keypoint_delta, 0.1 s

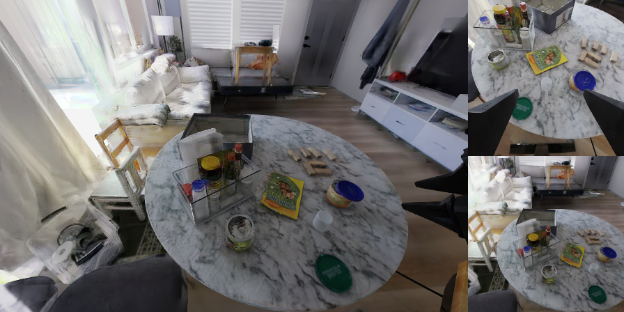R 366 258 220, -44 68 58, 79 -1 62, 86. Camera 517, 2 62 79, 100 -3 0

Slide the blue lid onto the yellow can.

R519552575514522480507514489
